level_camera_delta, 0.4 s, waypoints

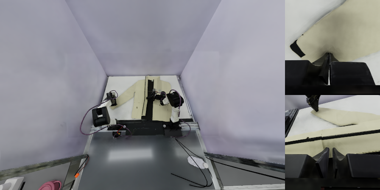R 54 871 478, -99 2 15, 15 17 97, 7. L -358 934 418, -12 89 43, 98 2 22, 0. Camera 959, -1 86 51, 100 1 0

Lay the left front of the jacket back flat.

R500497503502501500493 L507509488494501497500
